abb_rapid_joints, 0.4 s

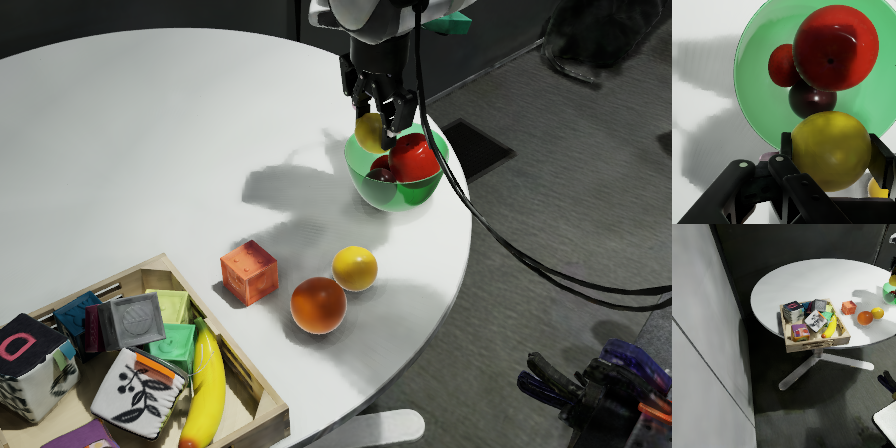R joints -36 39 14 -98 -11 135 -88, 615 -276 133, 0 0 -100, -94 33 0, 55. Camera 121 525 824, 42 -60 -68, -82 -57 0
MoveAbsJ [-36.5,38.9,13.9,-97.6,-10.5,135.4,-88.4], vmax, fine, tool0;
g_MoveTo 55.3;

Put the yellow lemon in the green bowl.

MoveAbsJ [-35.7,43.3,12.5,-93.9,-10.5,136.4,-83.5], vmax, fine, tool0;
g_MoveTo 15.7;
